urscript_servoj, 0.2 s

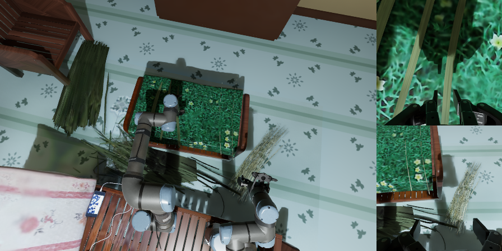R joints -72 -54 -112 -78 83 16, 372 -293 625, 46 1 -89, 1 -100 -1, 88. L joints -81 -111 -79 -75 89 -15, 680 214 444, 9 0 -100, 41 -91 4, 30. Camera 238 12 1696, 30 8 -95, 24 -97 0
servoj([-1.2501, -0.9368, -1.9466, -1.3674, 1.4406, 0.2834]) # right
rq_move(0) # right
servoj([-1.4075, -1.9448, -1.3724, -1.3053, 1.5551, -0.2687]) # left
rq_move(168) # left

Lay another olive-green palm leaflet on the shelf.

servoj([-1.4192, -2.0857, -1.1707, -1.4528, 1.5717, -0.1587]) # left
rq_move(167) # left
